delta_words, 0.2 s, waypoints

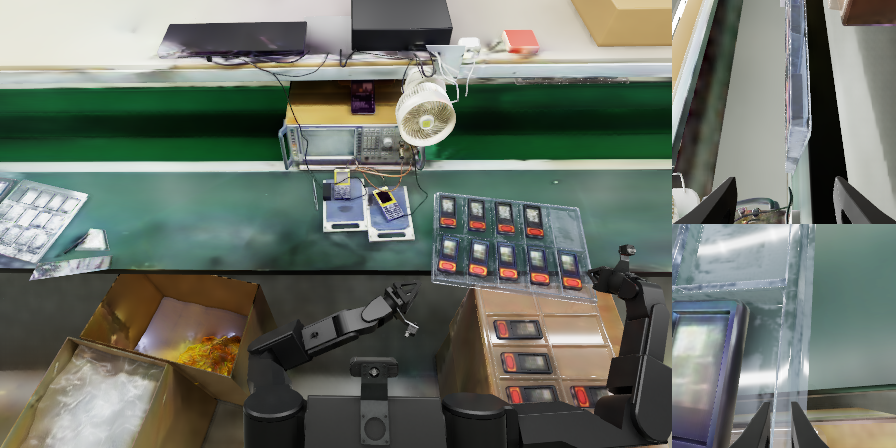R 715 1079 549, -13 71 69, 97 25 -7, 10. L 201 1081 510, 83 0 55, 1 100 0, 49. Camera 1860, -2 83 56, 100 3 0

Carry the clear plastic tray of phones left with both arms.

R left 6 near 5 ccw 1 close 10 L right 0 tipaway 0 open 1
